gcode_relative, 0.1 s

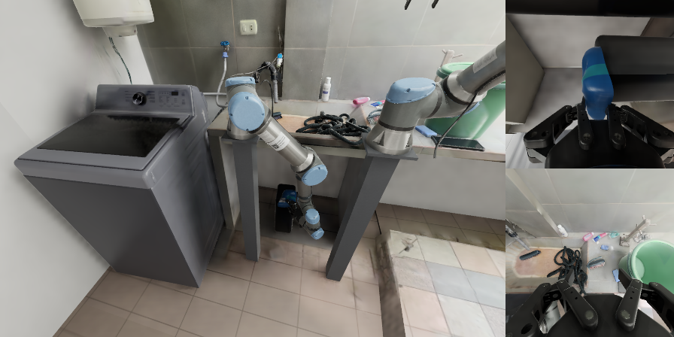R 369 -347 509, 46 1 -89, 2 -100 0, 88. L 214 82 -555, 73 68 -7, -5 -5 -100, 37. Camera -786 19 540, 75 23 -62, 26 -97 -4

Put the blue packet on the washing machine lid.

T2 G91 G1 X-6.2 Y-3.1 Z7.2 A0.6 B0.6 C-0.6 S0.3
